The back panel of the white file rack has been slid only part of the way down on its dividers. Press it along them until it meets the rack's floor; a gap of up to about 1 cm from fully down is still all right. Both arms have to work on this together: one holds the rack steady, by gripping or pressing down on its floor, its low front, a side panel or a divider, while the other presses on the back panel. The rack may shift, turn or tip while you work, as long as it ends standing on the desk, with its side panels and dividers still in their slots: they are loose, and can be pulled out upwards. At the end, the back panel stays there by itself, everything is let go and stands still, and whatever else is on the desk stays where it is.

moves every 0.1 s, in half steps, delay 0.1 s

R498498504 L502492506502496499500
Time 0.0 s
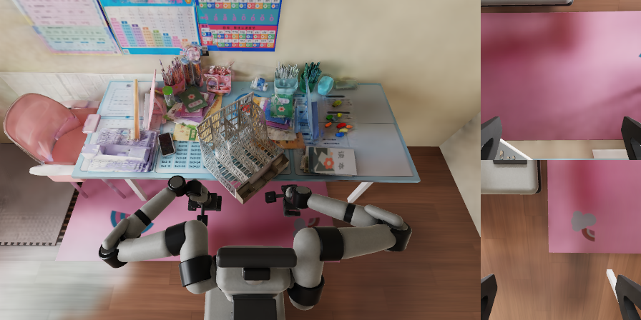C559 R551779357499600499500501600089e607693304 L462781354500600497400500501090e401719297

R502496506499498498500 L506480513505494497500
R498492516501494497500 L509462525510486493500e492448503
R496490524502490496500 L515446533513482487500e489430502
R493488533501488494495e482480524 L515426548520476487500
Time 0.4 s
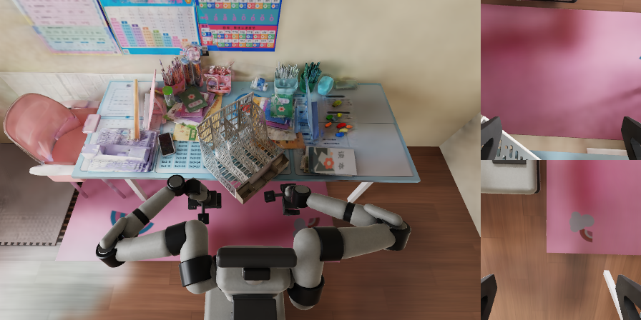C559 R550778358499600500497500600090e606692305 L463778356503600499400503494090e401714297

R491488537501486494495e478478529 L515418559522470486500
R487482546503484493494 L523412561522468483500
R486482548503484493500 L523410568524464482500
R487486546503484493500 L527406571526464481500
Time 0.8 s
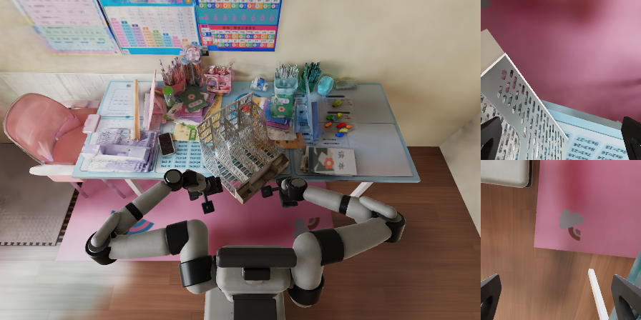C559 R547776366502600501486499599082e603690310 L465763368511598515405515472090e399702296

R485488546501482494500 L528408572526466481500
R487488549501482494495 L530410576526466481500
R485488550503484493495 L536408577526466481500
R487490549503484493494 L537410579525466479500
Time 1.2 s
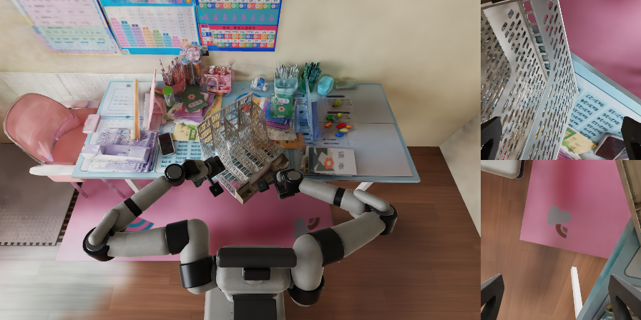C559 R544774375505600503474499596077e599691315 L469747383516593535418532452090e400699298

R484492549503482493500 L536412581526466481500
R487492549503484493495 L536416584527464480500
R486494548503484493500 L537418586526464478500e537538564
R484494549503484493500 L536420589526464478500e546522570
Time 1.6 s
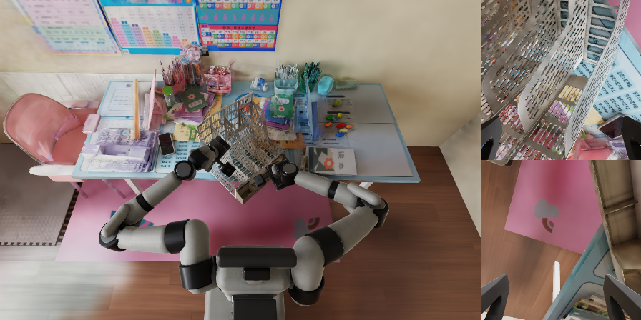C559 R540773384508600506462498592070e595692321 L476733398515583553438550440090e405710308

R486496548501482494500 L536416591526466481500
R484496549501482494494 L540418594527466480500
R487496549503484493494 L541426592527464480500
R486500548503484493494 L543434591526466481500e579496577
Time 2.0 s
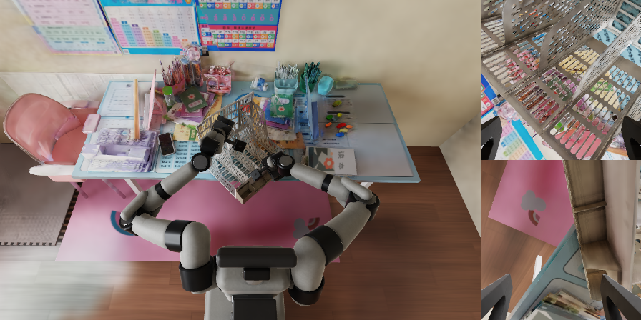C559 R536772394510599509450497586064e590694326 L481721417508571570462567436090e416714322

R485502546501484494500 L542436594526466481500e586488573
R488504544501486494500 L541438592526468481500
R489506541500486493500 L544446589524470482500
R491508534500488493494 L541460578521474484500
